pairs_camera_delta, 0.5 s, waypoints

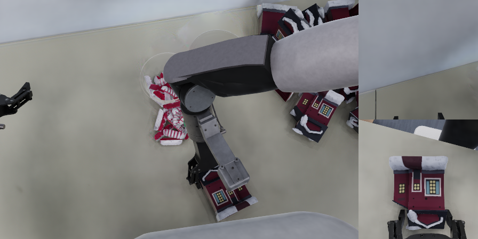R 75 124 826, 20 69 69, -91 39 -13, 70. L -339 -63 730, 9 -59 80, 99 11 -3, 70. Camera 855, 0 -33 -94

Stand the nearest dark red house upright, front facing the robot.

R: position x=+0 y=+2 z=+0 rotation rx=+0.1 ry=-0.6 rz=+0.5 grip=-51
